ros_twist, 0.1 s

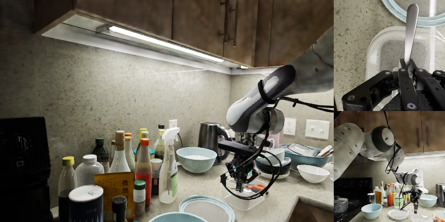R 668 -102 61, -1 11 -99, 96 27 2, 9. Camera 165 475 409, 89 -45 -9, -45 -89 3

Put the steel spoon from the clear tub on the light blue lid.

twist: {linear: {x: 0.006, y: 0.104, z: 0.145}, angular: {x: 0.00, y: 0.00, z: 0.00}}
gripper: {position: 0.000}
